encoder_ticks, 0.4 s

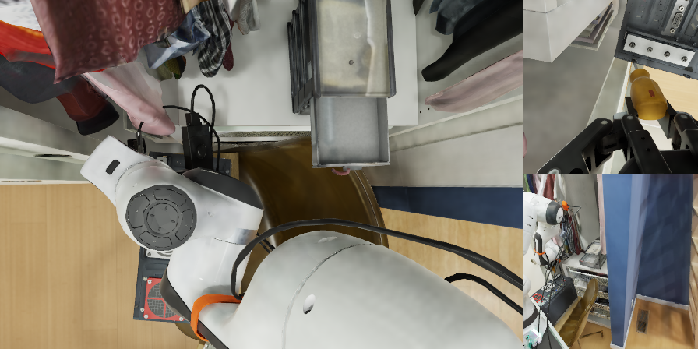R joints 16 40 28 -126 -60 175 -25, 328 478 0, 5 32 -94, -86 -47 -20, 26. Camera 372 317 731, 5 -7 -100, 37 -93 8
2228,2508,2366,614,1364,4037,1763,26

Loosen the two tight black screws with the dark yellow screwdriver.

2198,2481,2399,589,1377,4022,1756,0
